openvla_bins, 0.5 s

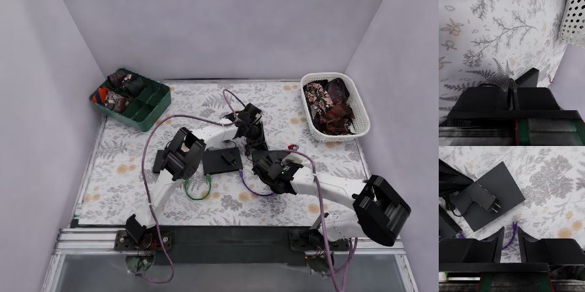R 230 127 979, 32 -12 94, 86 44 -24, 30. L 195 5 1087, 65 24 72, 76 -22 -61, 0. Camera 950, -2 -52 -85

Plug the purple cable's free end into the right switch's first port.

129 128 128 128 128 127 84 128 128 128 128 128 128 0
